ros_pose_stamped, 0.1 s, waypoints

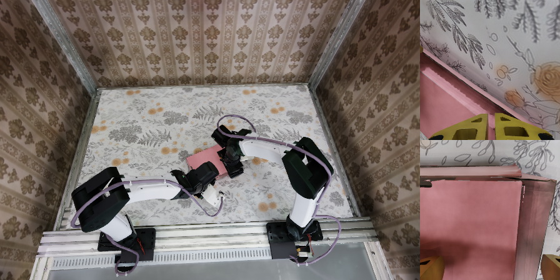R 267 -82 37, 11 6 -99, -91 -40 -12, 66. L 195 1 45, 38 -38 -85, -58 62 -53, 0. Camera -146 25 935, 52 -3 -86, -5 -100 1
right_pose: {position: {x: 0.2673, y: -0.0818, z: 0.0372}, orientation: {x: -0.835, y: 0.547, z: -0.028, w: 0.055}}
right_gripper: {position: 0.0660}
left_pose: {position: {x: 0.1946, y: 0.0008, z: 0.0450}, orientation: {x: -0.356, y: 0.892, z: -0.255, w: 0.110}}
left_gripper: {position: 0.0000}

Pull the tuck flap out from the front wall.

right_pose: {position: {x: 0.2595, y: -0.0859, z: 0.0335}, orientation: {x: -0.836, y: 0.547, z: -0.024, w: 0.038}}
right_gripper: {position: 0.0666}
left_pose: {position: {x: 0.1950, y: -0.0021, z: 0.0239}, orientation: {x: -0.359, y: 0.891, z: -0.259, w: 0.102}}
